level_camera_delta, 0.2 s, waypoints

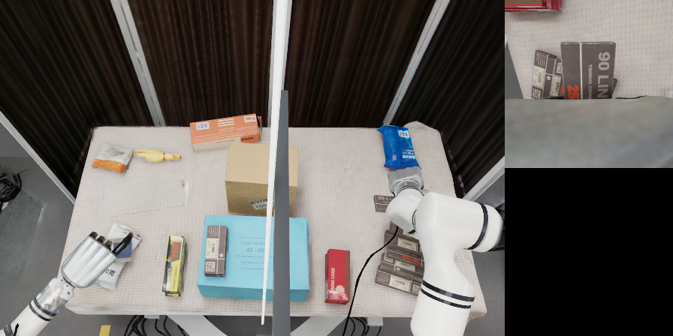R 375 1034 472, -5 97 -24, 8 24 97, 47, tips -19 87 125, -34 125 144, -31 76 88, -43 78 70, -59 76 60. L -334 994 344, 35 76 55, 68 -61 41, 87, tips 2 72 139, 15 145 149, 19 75 87, 34 77 76, 49 78 63. Camera 1200, -1 87 49, 100 1 0

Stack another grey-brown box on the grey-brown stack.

R474492495501494501481t500500500m500500500 L500500500500500500503t500501500i500499500m500500500
